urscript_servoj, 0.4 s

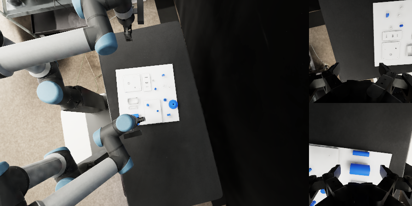R joints -164 -84 128 -134 -90 107, 374 -4 85, 0 0 -100, -100 2 0, 85. L joints -175 -88 96 -98 -90 18, 489 430 305, 0 0 -100, -22 -98 0, 85. Camera 500 -19 1081, 2 9 -100, 97 -25 0
servoj([-2.8589, -1.4591, 2.2323, -2.3469, -1.5733, 1.8727]) # right
rq_move(0) # right
servoj([-3.0474, -1.5321, 1.6765, -1.7152, -1.5703, 0.3123]) # left
rq_move(0) # left

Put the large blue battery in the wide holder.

servoj([-2.8330, -1.4122, 2.2284, -2.3919, -1.5720, 1.9452]) # right
servoj([-3.0278, -1.5033, 1.6496, -1.7128, -1.5733, 0.3057]) # left
